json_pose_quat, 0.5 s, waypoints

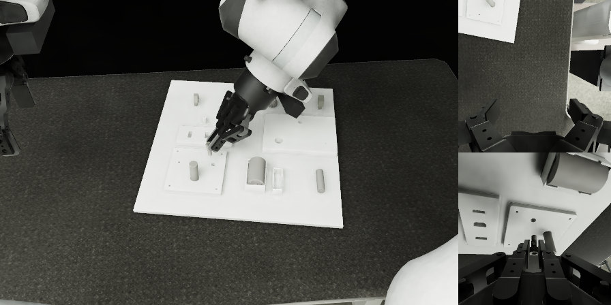R 484 -3 76, -17 59 -79, -98 -10 14, 12. L 323 255 296, -4 -1 -100, -100 -1 4, 85. Camera -124 14 706, 67 -4 -74, -8 -100 -1
{"right": {"position": [0.484, -0.003, 0.076], "rotation": [0.163, -0.688, 0.649, 0.280], "gripper": 0.012}, "left": {"position": [0.323, 0.255, 0.296], "rotation": [0.019, 0.710, -0.704, -0.009], "gripper": 0.085}}

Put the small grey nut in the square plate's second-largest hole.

{"right": {"position": [0.482, -0.009, 0.062], "rotation": [0.163, -0.687, 0.657, 0.264], "gripper": 0.000}}
